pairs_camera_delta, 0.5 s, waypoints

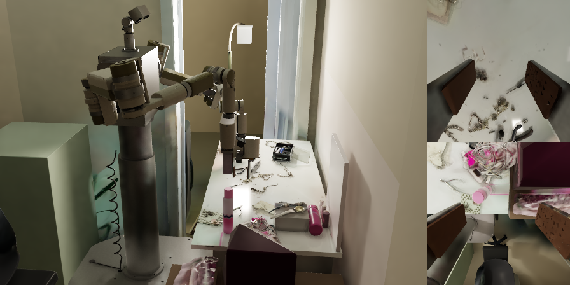R 50 74 1538, 1 94 34, -11 34 -93, 83. L 119 139 1956, 2 97 25, -96 -5 28, 57. Camera 890, 0 -94 -34

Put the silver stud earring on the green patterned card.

R: grip=+1 | L: position x=+73 y=-21 z=+101 rotation rx=+5.4 ry=+10.9 rz=+4.4 grip=-1
